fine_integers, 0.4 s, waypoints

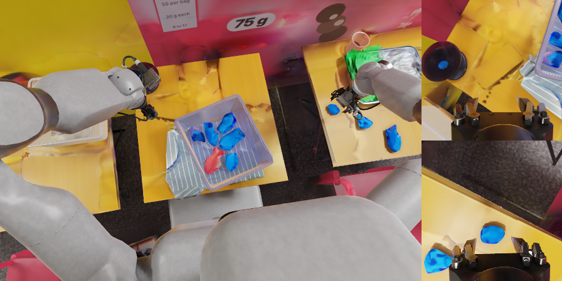R 446 -568 75, 5 -11 -99, 87 49 -1, 63. L 487 200 247, 20 0 -98, -83 -54 -17, 68. Camera 127 26 1129, 23 -3 -97, -15 -99 0
44586,-56804,7465,15261,26272,-1083,6257,48711,19963,24662,-26625,14562,-2712,6797

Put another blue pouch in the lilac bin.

44998,-57579,6183,15267,26253,-1035,6378,48711,19983,24654,-26608,14575,-2703,6890
